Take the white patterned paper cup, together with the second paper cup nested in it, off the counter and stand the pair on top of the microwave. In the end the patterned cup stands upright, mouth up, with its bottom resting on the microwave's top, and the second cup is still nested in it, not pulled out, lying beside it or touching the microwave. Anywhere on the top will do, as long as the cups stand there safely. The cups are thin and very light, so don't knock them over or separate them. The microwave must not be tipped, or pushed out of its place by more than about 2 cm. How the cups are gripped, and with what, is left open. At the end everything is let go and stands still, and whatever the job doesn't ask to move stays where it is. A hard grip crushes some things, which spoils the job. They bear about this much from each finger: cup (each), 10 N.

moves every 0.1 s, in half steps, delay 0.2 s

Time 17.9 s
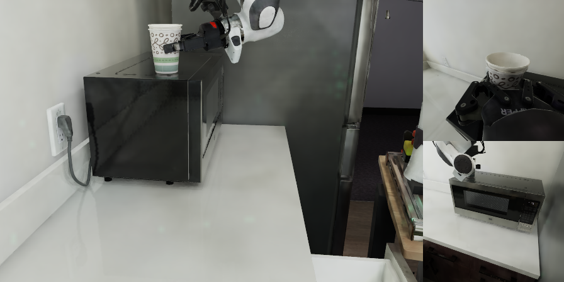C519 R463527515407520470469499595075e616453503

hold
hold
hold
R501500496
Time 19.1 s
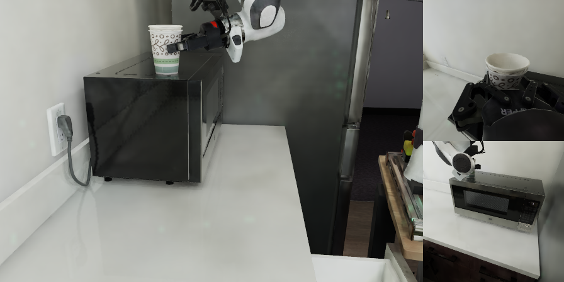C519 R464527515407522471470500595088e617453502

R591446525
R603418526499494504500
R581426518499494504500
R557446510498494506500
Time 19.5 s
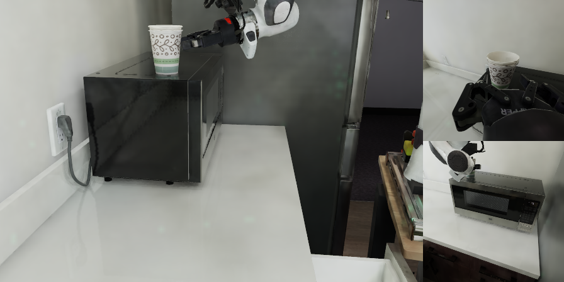C519 R474524519407523473472500596088e626449501

R534476498499494504500
R515498494499492502500
R505506496499492502500
R500502497499492502500
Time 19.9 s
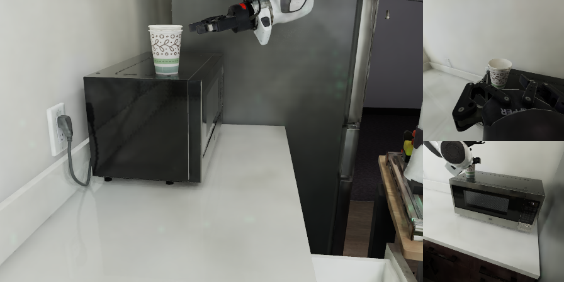C519 R483516521406522473473499596088e637447499

hold
R496500505
R496500505
R495502504
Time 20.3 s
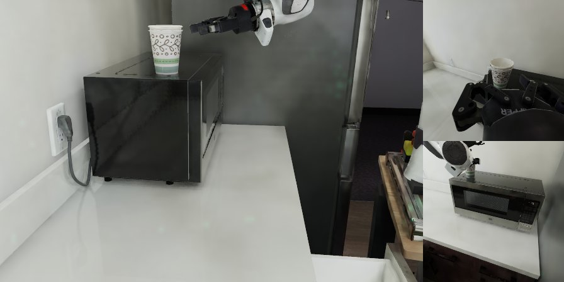C519 R484516520407521470470500595088e637447499

R494502501
R494502501
R494500501
R494498501
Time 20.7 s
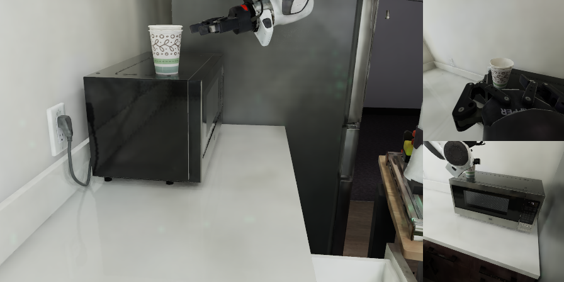C519 R484516521407521470469500595088e637447499

R496496502
R496496502
hold
hold
hold
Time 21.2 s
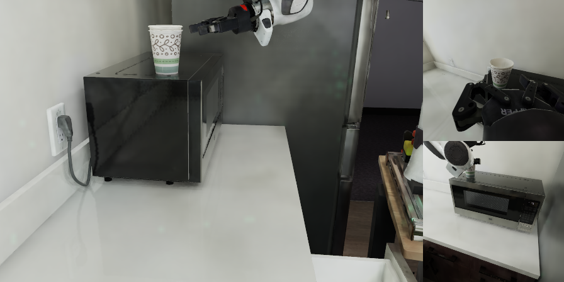C519 R483516521407521470469500595088e636447499

hold
hold
hold
hold
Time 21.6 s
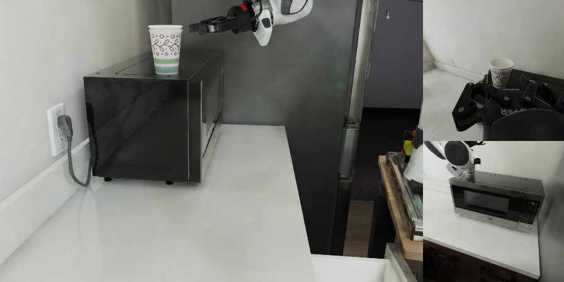C519 R483516521407521470469500595088e636447499

hold
hold
hold
hold
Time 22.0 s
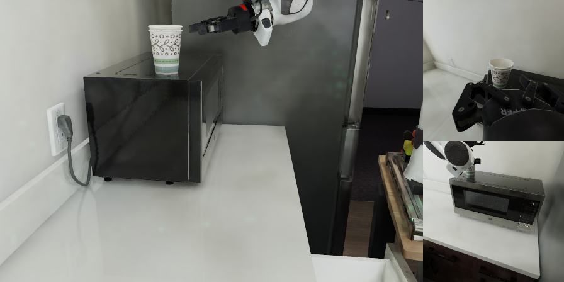C519 R483516521407521470469500595088e636447499

hold
hold
hold
hold
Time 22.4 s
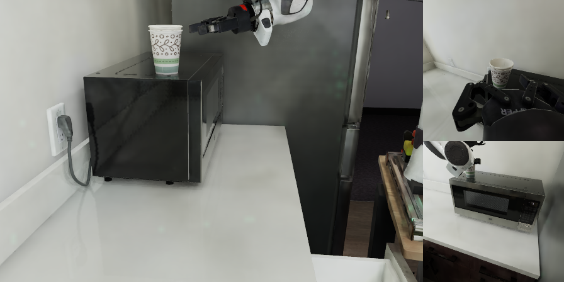C519 R483516521407521470469500595088e636447499

done
